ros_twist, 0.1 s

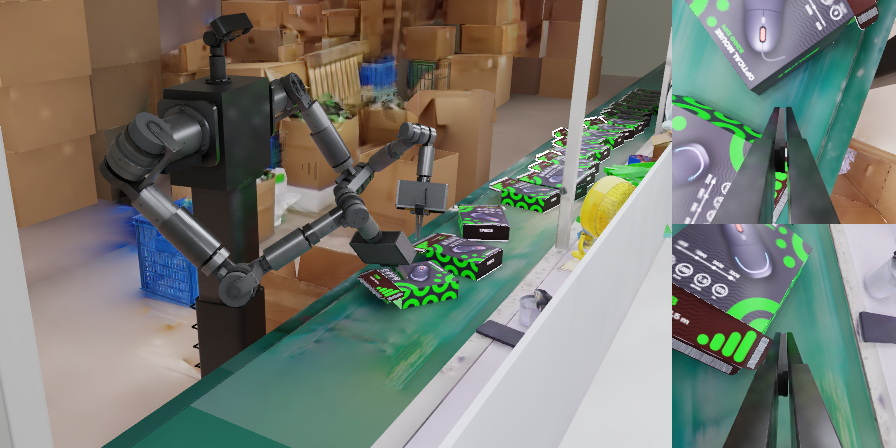R 523 2 116, 37 46 -81, 92 -32 23, 0. L 490 298 124, 2 -38 -92, -99 -14 3, 0. Camera 951 -1672 888, -33 88 -34, 94 35 0

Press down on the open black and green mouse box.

right_twist: {linear: {x: 0.042, y: 0.114, z: -0.006}, angular: {x: -0.13, y: 0.07, z: 0.32}}
right_gripper: {position: 0.000}
left_twist: {linear: {x: 0.017, y: -0.029, z: -0.008}, angular: {x: -0.07, y: -0.07, z: -0.32}}
left_gripper: {position: 0.000}
